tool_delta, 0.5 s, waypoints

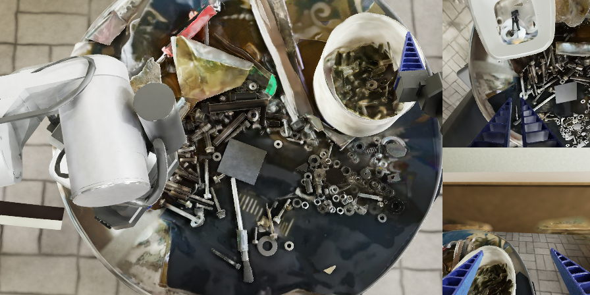R 286 681 327, -6 29 95, 100 0 7, 103. L -93 776 142, 1 100 -1, 57 0 82, 15. Camera 879, 0 97 26, 100 0 0

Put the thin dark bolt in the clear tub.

L377498563500500493501
